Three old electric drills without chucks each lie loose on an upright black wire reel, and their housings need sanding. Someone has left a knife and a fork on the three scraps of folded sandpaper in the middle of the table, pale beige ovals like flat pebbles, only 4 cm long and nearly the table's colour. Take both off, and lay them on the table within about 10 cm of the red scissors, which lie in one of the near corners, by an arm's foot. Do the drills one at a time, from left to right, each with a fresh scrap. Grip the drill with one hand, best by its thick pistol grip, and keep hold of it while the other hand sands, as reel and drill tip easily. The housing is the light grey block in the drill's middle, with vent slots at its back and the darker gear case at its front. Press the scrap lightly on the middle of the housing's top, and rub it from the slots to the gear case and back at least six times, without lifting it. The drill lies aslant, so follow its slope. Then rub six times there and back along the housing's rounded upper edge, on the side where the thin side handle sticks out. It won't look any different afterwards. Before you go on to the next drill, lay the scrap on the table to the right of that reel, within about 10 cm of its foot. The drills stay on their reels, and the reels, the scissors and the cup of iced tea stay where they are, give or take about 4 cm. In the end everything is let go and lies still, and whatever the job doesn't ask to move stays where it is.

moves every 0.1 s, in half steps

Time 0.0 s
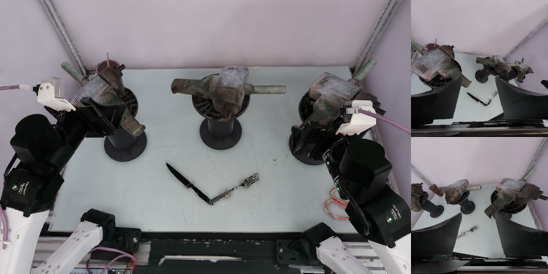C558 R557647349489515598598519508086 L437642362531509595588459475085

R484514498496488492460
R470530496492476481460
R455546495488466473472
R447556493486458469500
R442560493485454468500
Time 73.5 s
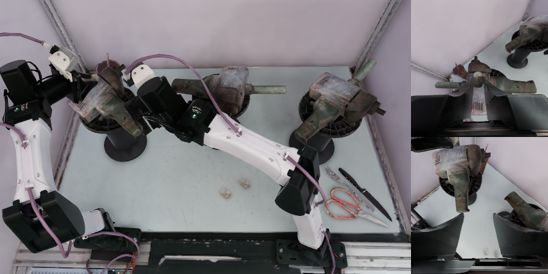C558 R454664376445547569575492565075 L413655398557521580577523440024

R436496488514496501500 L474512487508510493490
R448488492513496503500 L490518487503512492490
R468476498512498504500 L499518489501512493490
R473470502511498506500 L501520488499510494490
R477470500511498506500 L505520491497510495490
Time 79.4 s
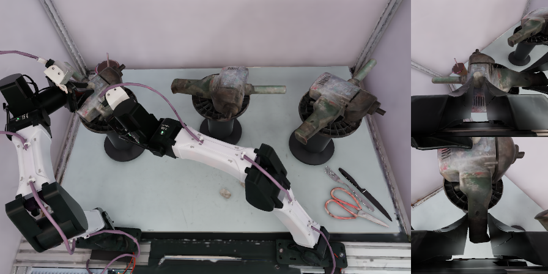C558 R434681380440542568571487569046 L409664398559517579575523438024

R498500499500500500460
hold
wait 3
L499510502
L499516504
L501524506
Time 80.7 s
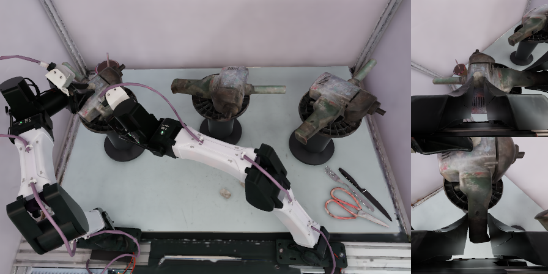C558 R434681380440542568571487569046 L409665398560514579574527439024

L478530480502496491490
L476530479499494489490
L478530480499496489490
L478530480500496487490
L478530480500496487490
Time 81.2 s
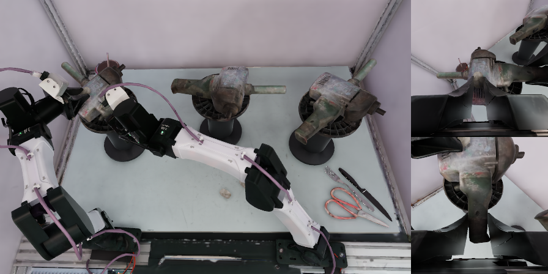C558 R434681380440542568571487569046 L406665395558510581576529442024

L479530478500496487490
L477530477498494486490
L477530477498494486490
L482528484497496488490
L495524496493500492490
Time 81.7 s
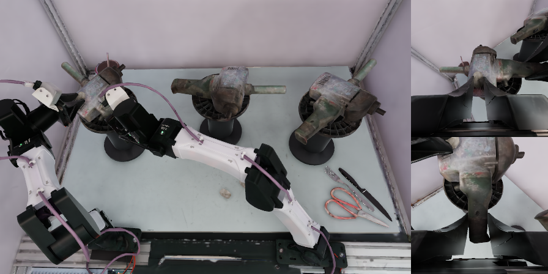C558 R434681380440542568571487569046 L402667391556504583579528445024

L505520507491502495490
L511516511490502497490
L512516517487502497490
L514514521486502499490
L510514523487500500490
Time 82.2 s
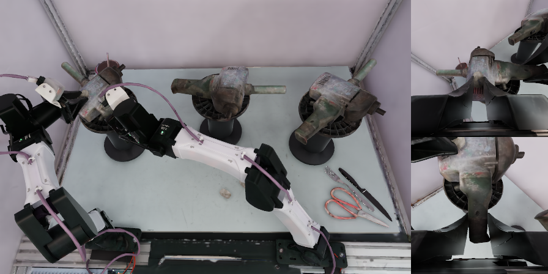C558 R434681380440542568571487569046 L405666393558507581577527442024

L508514522486500502490
L508516522486500502490
L508516522486500502490
L508518522486498502490
L510516520486498502490
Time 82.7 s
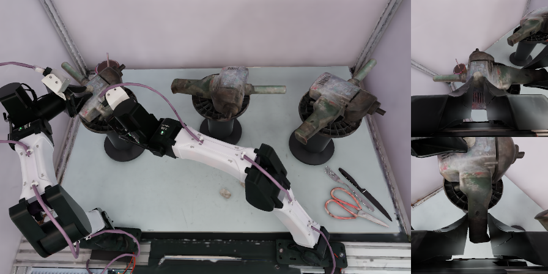C558 R434681380440542568571487569046 L408665396560511579575526439024

L510514523488500503490
L504516518489498501490
L504518518489500501490
L505518517488500499490
L508516522488502499490
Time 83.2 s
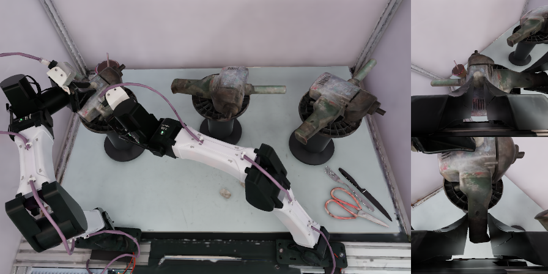C558 R434681380440542568571487569046 L411664399561516577573525437024

L511516524487502497490
L511516524487502497490
L511516524487502497490
L511516521487502497490
L511516521487502497490
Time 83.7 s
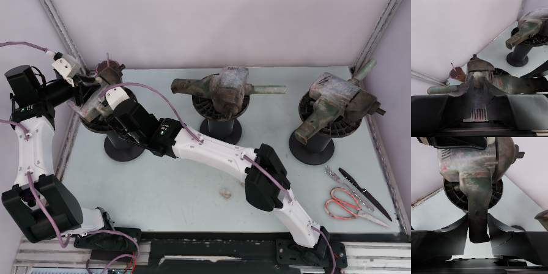C558 R434681380440542568571487569046 L414663402564518575571522433024

L513518523487502497490
L513516523487504497490
L511516524487504497490
L510518523487502497490
L501520511491500498490
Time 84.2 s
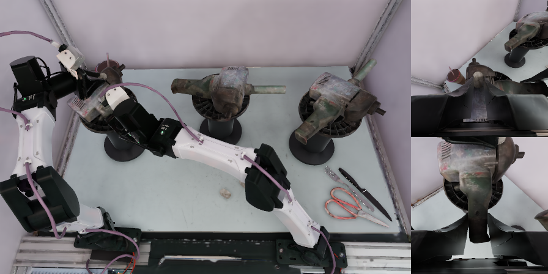C558 R434681380440542568571487569046 L417663406567521572569519430024

L491524498496496499490
L485526490497494500490
L481528485498492499490
L478530480500492500490
L472530481501490498490
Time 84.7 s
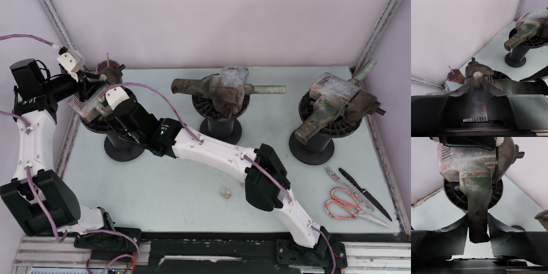C558 R434681380440542568571487569046 L417663404566520573570521431024

L469530481501490498490
L471530482501490498490
L471530482500492497490
L472530481500492497490
L474532482500492497490
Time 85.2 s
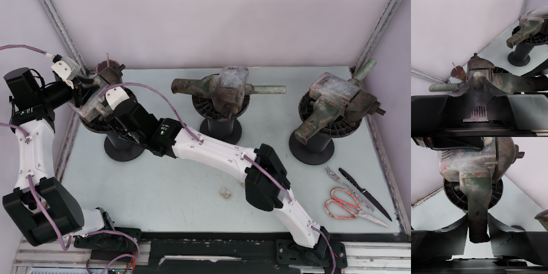C558 R434681380440542568571487569046 L413664401562518576572524435024

L475532480500492497490
L476532481501494496490
L475530480501494493490
L475530480501494493490
L475532480500494490490
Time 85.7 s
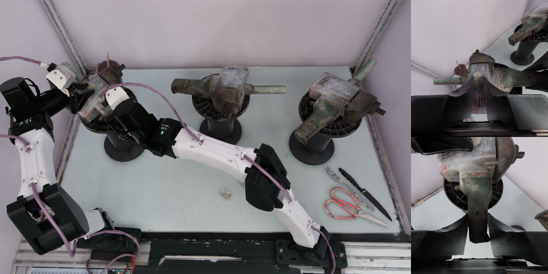C558 R434681380440542568571487569046 L409665398559514579574528439024

L475532480499494489490
L478530480499496489490
L476532479497494488490
L476532479498494486490
L477532477498494486490
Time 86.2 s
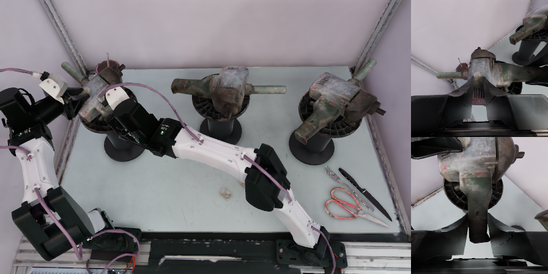C558 R434681380440542568571487569046 L406666394558509581577529443024

L478530480498496486490
L478530480498496486490
L478530480500496487490
L482528484499496489490
L494524495493498492490
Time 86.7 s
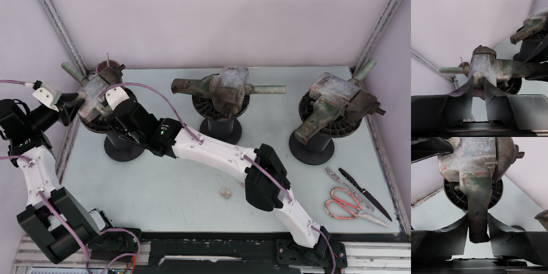C558 R434681380440542568571487569046 L403667391556504583579528445024

L503520505489500494490
L511518511488502496490
L512516517487502497490
L514514521486502499490
L510514523486500502490
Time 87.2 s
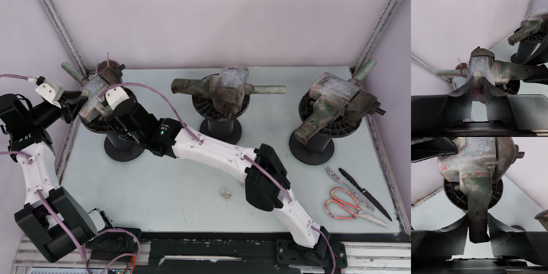C558 R434681380440542568571487569046 L405666393559506581577527442024

L508514522486498502490
L508516522486498502490
L508518522486498502490
L508516522486500502490
L508516522486500502490
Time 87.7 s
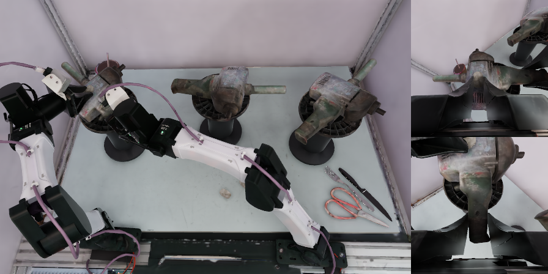C558 R434681380440542568571487569046 L409665396560512579575526439024

L508514522488500503490
L503518515489498501490
L505518517489498501490
L504516518488500499490
L508514522488502499490
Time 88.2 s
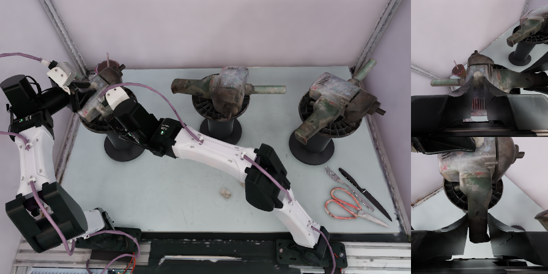C558 R434681380440542568571487569046 L411664399561516577573525437024

L510514526487502497490
L511516524487502497490
L513516523487502497490
L511516521487502497490
L510516523487502497490
